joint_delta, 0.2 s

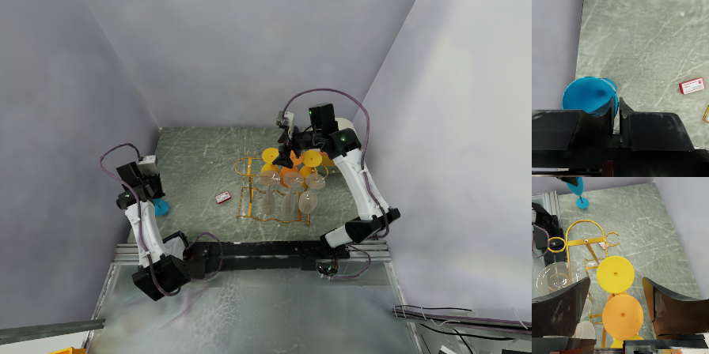R joints 25 84 105 -61 -41 -35, 271 -74 377, 26 84 -48, 97 -24 9, 87. L joints 28 50 51 -49 10 16, 212 397 191, 67 16 -73, 18 -98 -5, 6. Camera -193 1 961, 52 -4 -85, -2 -100 4

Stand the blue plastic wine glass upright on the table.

R500500501500500500500 L501505499489498504494
